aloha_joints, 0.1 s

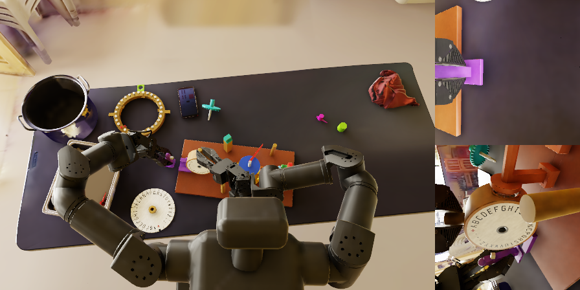R joints -71 -30 110 -114 92 10 52, 424 142 159, 68 60 -43, -58 79 19, 18. L joints -107 58 -145 -88 -139 7 43, 431 286 48, -7 -50 -87, 99 -13 0, 16. Camera -47 52 1351, 39 2 -92, 1 -100 -2
[-1.865, 1.011, -2.529, -1.540, -2.421, 0.125, 0.757, 0.15, -1.232, -0.518, 1.929, -1.998, 1.611, 0.179, 0.903, 0.17]

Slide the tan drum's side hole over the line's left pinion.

[-1.865, 1.011, -2.529, -1.540, -2.421, 0.125, 0.757, 0.00, -1.234, -0.530, 1.931, -2.007, 1.617, 0.181, 0.901, 0.00]
